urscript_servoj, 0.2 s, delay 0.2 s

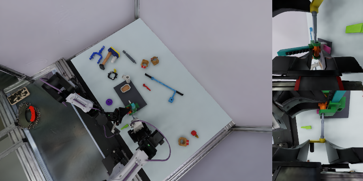R joints 5 77 45 -52 -44 -78, 205 -192 86, 1 69 -73, 100 -5 -3, 60. L joints -77 109 39 43 -38 62, 220 -61 76, 77 -55 -34, -38 3 -92, 31. Camera 217 -169 955, 15 21 -97, 81 -59 0
servoj([0.0906, 1.3356, 0.7837, -0.9020, -0.7664, -1.3528]) # right
rq_move(75) # right
servoj([-1.3406, 1.8968, 0.6805, 0.7522, -0.6641, 1.0771]) # left
rq_move(160) # left

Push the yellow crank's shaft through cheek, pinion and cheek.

servoj([0.1310, 1.3438, 0.7806, -0.8525, -0.7651, -1.2849]) # right
rq_move(112) # right
rq_move(199) # left
